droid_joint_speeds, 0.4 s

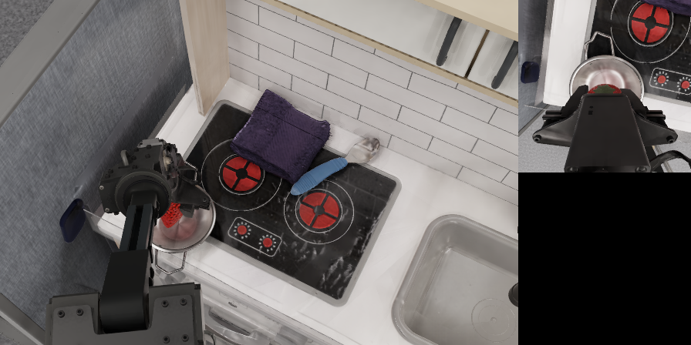R joints 35 3 37 -4 39 23, 235 161 69, 17 6 -98, 24 -97 -1, 37. Camera -13 -98 862, 38 21 -90, 49 -87 0

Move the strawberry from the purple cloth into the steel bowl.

[-0.02, 0.21, 0.04, -0.02, -0.22, 0.01, 1.00]
